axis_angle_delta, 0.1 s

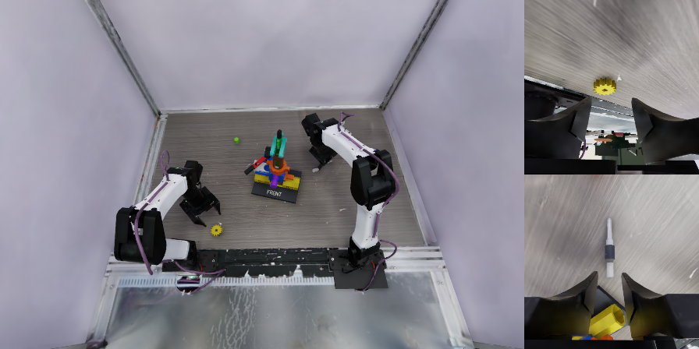R 385 -213 85, 26 -40 -88, -83 -56 1, 39. L 152 235 60, -10 -13 -99, 67 -74 3, 65. Camera -164 11 956, 49 2 -87, -1 -100 -3

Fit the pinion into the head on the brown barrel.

right position: 0.0 0.0 0.0; gripper: 3.8
left position: -1.5 -0.2 0.0; rotation: -0.35 0.93 0.10 5.8; gripper: 6.6
